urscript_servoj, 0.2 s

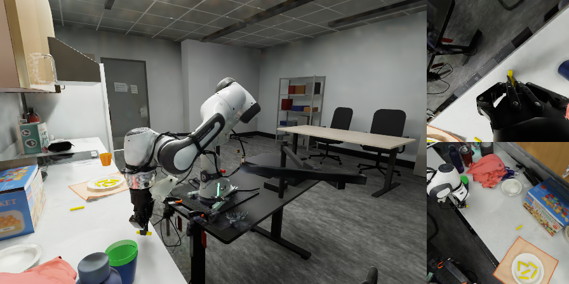R joints 91 46 -74 -120 52 122 42, 521 217 165, 0 -3 -100, 80 60 -2, 9. Camera 811 850 612, -68 -70 -21, -71 70 0
servoj([1.5912, 0.7955, -1.2858, -2.0912, 0.9098, 2.1275, 0.7356])
rq_move(230)

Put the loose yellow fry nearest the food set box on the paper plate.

servoj([1.6475, 0.7042, -1.4117, -2.1720, 0.8446, 2.1160, 0.5816])
rq_move(255)
